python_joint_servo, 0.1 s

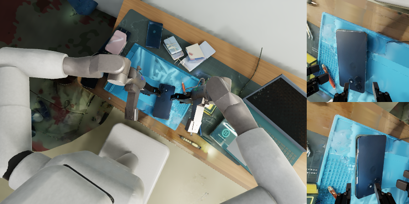R joints 107 35 -128 -84 -25 -57 18, 417 -99 73, -11 40 -91, -23 88 41, 43. L joints -83 38 92 -104 9 -10 -61, 394 6 79, 10 -39 -92, -23 89 -40, 44. Camera 220 -79 892, 17 8 -98, 44 -90 0
right.servo_j([1.871, 0.610, -2.230, -1.470, -0.436, -0.994, 0.306])
right.gripper.move(0.043)
left.servo_j([-1.441, 0.668, 1.606, -1.813, 0.159, -0.173, -1.059])
left.gripper.move(0.044)

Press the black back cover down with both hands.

right.servo_j([1.908, 0.625, -2.235, -1.471, -0.424, -1.021, 0.318])
right.gripper.move(0.045)
left.servo_j([-1.457, 0.685, 1.599, -1.825, 0.142, -0.187, -1.064])
left.gripper.move(0.045)
